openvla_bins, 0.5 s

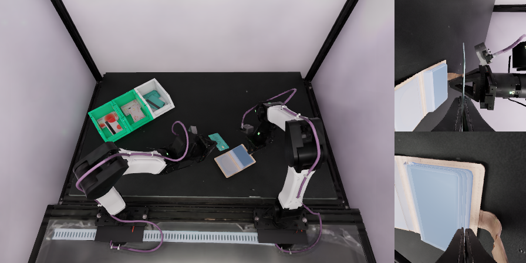R 233 87 1018, -26 67 69, 81 -24 54, 0. L 68 51 945, 76 -21 61, 34 -67 -66, 0. Camera 956, -2 -51 -86

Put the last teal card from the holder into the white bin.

128 124 125 127 127 131 0 100 92 122 116 106 131 0
